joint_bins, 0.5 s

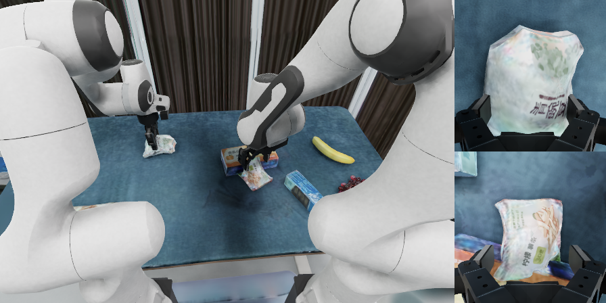R joints -18 9 37 -148 -11 155 133, 417 -92 75, 0 1 -100, -50 86 1, 76. L joints 14 28 -10 -121 4 147 41, 575 291 44, -1 -4 -100, -99 -10 2, 72. Camera -205 21 749, 71 -1 -70, -2 -100 0

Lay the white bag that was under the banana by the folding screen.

133 134 121 129 119 132 135 229 127 133 129 129 130 130 127 216
